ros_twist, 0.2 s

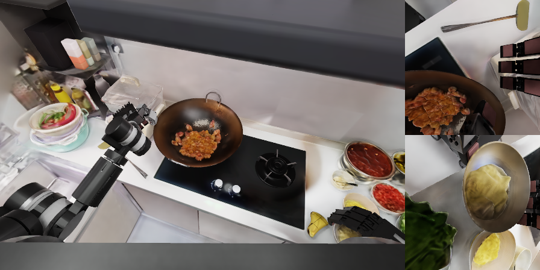R 246 -592 75, 2 89 -45, 94 -16 -29, 82, tips -54 76 163, 18 181 202, 10 204 177, 1 220 145. L 733 261 233, 83 -50 -24, -22 -69 69, 62, tips -23 -98 158, -19 -162 173, -27 -182 148, -26 -201 120. Base. Camera 112 -1 937, 62 0 -79, 0 -100 0

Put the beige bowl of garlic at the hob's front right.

right_twist: {linear: {x: 0.003, y: 0.009, z: 0.032}, angular: {x: 0.00, y: 0.00, z: 0.00}}
right_gripper: {position: 0.081}
right_thumb: {thumb_x: 0.000, thumb_y: 0.000, thumb_z: 0.000}
right_index: {index_x: 0.000, index_y: 0.000, index_z: 0.000}
right_middle: {middle_x: 0.000, middle_y: 0.000, middle_z: 0.000}
right_ring: {ring_x: 0.000, ring_y: 0.000, ring_z: 0.000}
left_twist: {linear: {x: 0.000, y: 0.000, z: 0.000}, angular: {x: 0.00, y: 0.00, z: 0.00}}
left_gripper: {position: 0.061}
left_thumb: {thumb_x: 0.000, thumb_y: 0.000, thumb_z: 0.000}
left_index: {index_x: 0.000, index_y: 0.000, index_z: 0.000}
left_middle: {middle_x: 0.000, middle_y: 0.000, middle_z: 0.000}
left_ring: {ring_x: 0.000, ring_y: 0.000, ring_z: 0.000}
cmd_vel: {linear: {x: 0.000, y: 0.000}, angular: {z: 0.00}}
